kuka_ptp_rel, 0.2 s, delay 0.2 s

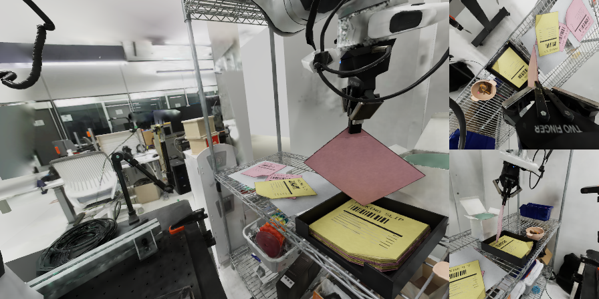R joints 9 29 -17 -97 25 131 20, 710 -36 259, 17 17 -97, 64 73 24, 2. Camera 308 -266 342, 32 92 -23, 92 -36 -16

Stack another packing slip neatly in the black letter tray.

PTP_REL {A1 -1.05, A2 0.26, A3 0.08, A4 -1.88, A5 1.11, A6 1.63, A7 -2.39}
GRIP(0.3)
